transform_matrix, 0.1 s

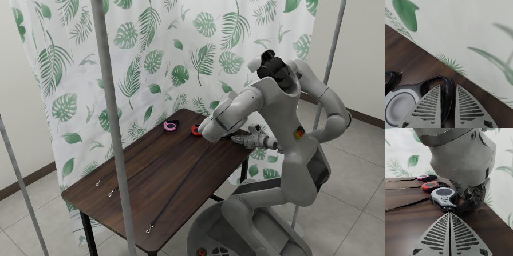R 277 -264 23, 92 -13 -37, -14 -99 0, 0. L 337 -341 27, 32 -42 -85, -79 -61 0, 32. Camera -562 1275 1283, 49 -66 -56, -81 -59 0
right matrix: 0.367 -0.140 0.920 0.277 -0.056 -0.990 -0.128 -0.264 0.929 -0.004 -0.371 0.023; gripper: 0.000
left matrix: 0.519 -0.791 0.324 0.337 -0.672 -0.612 -0.417 -0.341 0.528 -0.002 -0.849 0.027; gripper: 0.032

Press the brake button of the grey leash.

right matrix: 0.372 -0.138 0.918 0.278 -0.055 -0.990 -0.127 -0.266 0.926 -0.003 -0.376 0.021
left matrix: 0.524 -0.786 0.328 0.338 -0.664 -0.618 -0.421 -0.343 0.533 0.003 -0.846 0.027; gripper: 0.000
